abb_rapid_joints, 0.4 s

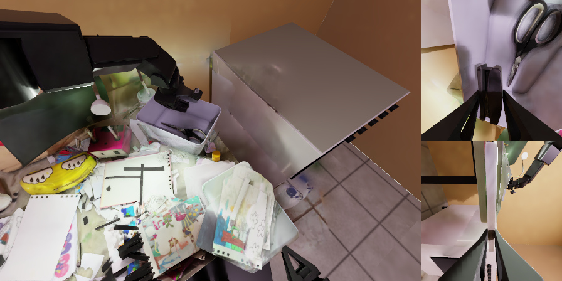R joints 41 32 31 -79 89 -59 13, 189 -181 18, 87 50 -4, 4 3 100, 12. L joints 76 -24 -102 65 37 -47 -43, 646 148 105, 22 2 -97, -94 27 -21, 40. Torso joints 20. Base. Camera 218 24 565, 50 -1 -86, -1 -100 1
T_ROB_R: MoveAbsJ [41.2,31.7,31.1,-78.9,89.5,-58.7,13.1], vmax, fine, tool0;
T_ROB_R: g_MoveTo 11.6;
T_ROB_L: MoveAbsJ [76.0,-24.2,-102.1,65.2,36.7,-47.0,-43.4], vmax, fine, tool0;
T_ROB_L: g_MoveTo 40.4;
Set_torso [19.6];
Set_base [0.0,0.0,0.0];

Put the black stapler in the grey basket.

T_ROB_R: g_MoveTo 0.0;
T_ROB_L: MoveAbsJ [71.5,-21.1,-103.7,58.8,31.4,-45.0,-37.3], vmax, fine, tool0;
T_ROB_L: g_MoveTo 36.0;
